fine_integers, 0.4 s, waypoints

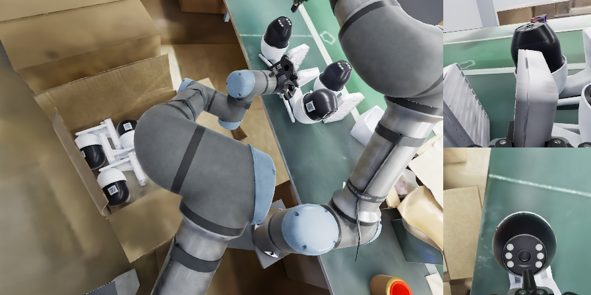R 665 -626 235, 0 0 -100, 2 -100 0, 0. L 445 -560 118, 7 -93 -35, -99 -2 -14, 25. Camera 123 54 727, 25 -36 -90, -41 -88 24
66504,-62555,23479,-31375,-391,2,0,44454,-55970,11796,14456,-15593,11510,2539

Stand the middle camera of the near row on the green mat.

66499,-62555,23518,-31366,-446,29,1,44121,-56293,11498,14421,-15641,11527,20
